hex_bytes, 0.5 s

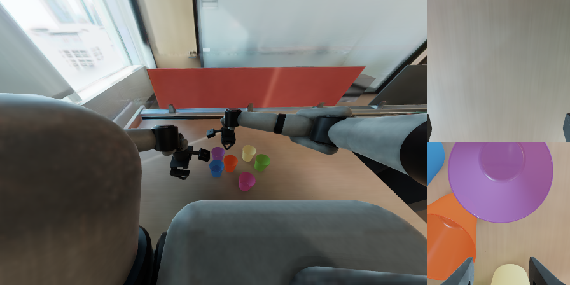R 72 494 448, 0 100 -4, 0 4 100, 37. L -125 452 278, 0 100 -3, 1 -3 -100, 89. Base. Camera 628, 0 72 69, 100 0 0

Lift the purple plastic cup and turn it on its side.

9B196B88B81080D7EAA65800800800800800800028800800800
